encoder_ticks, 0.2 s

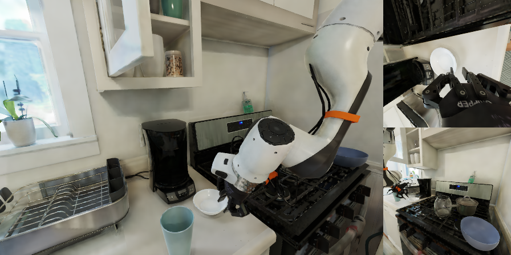R joints 17 13 30 -138 -73 148 26, 392 364 77, 50 -4 -87, -86 8 -50, 32. Camera 50 669 453, 85 -48 -22, -50 -87 -4
2239,2196,2394,479,1219,3731,2339,32

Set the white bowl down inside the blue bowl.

2240,2253,2378,508,1152,3726,2383,32
